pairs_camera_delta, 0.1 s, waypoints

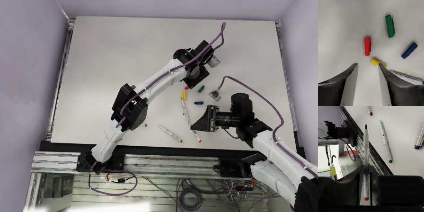R 143 81 776, -89 -3 46, 46 4 89, 9. L 139 -109 876, 32 7 95, 57 78 -25, 38. Camera 880, -1 -30 -96

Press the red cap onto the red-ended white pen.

R: position x=+0 y=+0 z=+0 rotation rx=-0.6 ry=+0.7 rz=+0.0 grip=-9 | L: position x=+10 y=+1 z=+36 rotation rx=+0.5 ry=+0.1 rz=-0.6 grip=-1
